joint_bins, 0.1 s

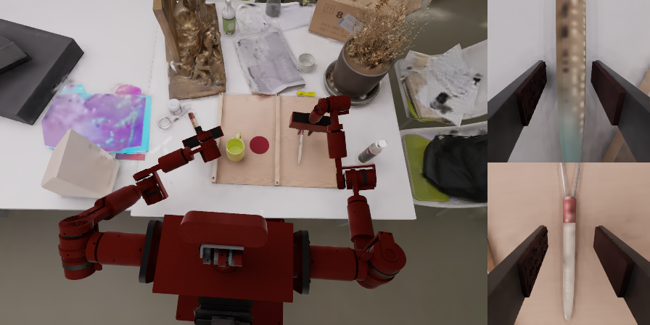R joints 159 -85 -109 -49 20 107 17, 543 -284 58, 14 -1 -99, -8 -100 0, 40. L joints -124 -101 152 -78 -1 104 -89, 493 175 17, 35 19 -92, 47 -88 -1, 40. Camera -2 -32 1166, 33 1 -94, 6 -100 1

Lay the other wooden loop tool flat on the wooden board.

128 128 128 128 128 128 128 108 128 129 128 128 128 126 128 108
